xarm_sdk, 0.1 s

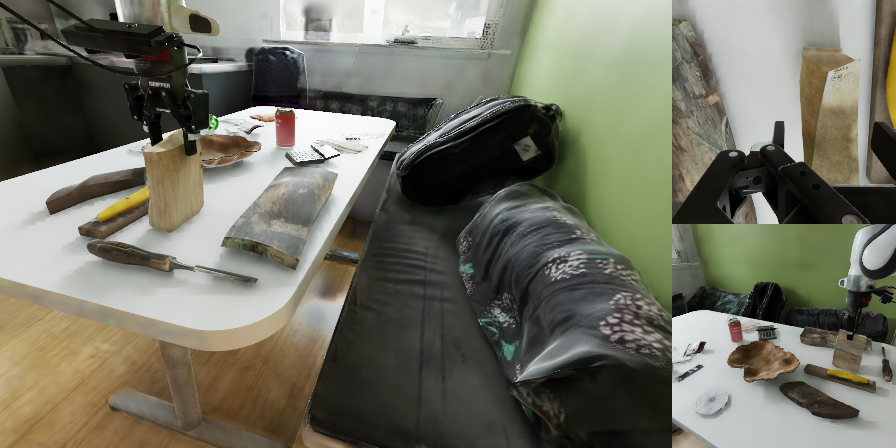R 499 -39 139, -2 1 -100, -25 97 2, 66. Camera 181 -561 302, 76 46 -47, 54 -84 6
arm.set_servo_cartesian([499.2, -38.8, 139.0, 179.0, -0.8, -165.6])
arm.set_gripper_position(633)

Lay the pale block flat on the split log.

arm.set_servo_cartesian([499.3, -34.7, 129.0, 178.0, -0.1, -166.6])
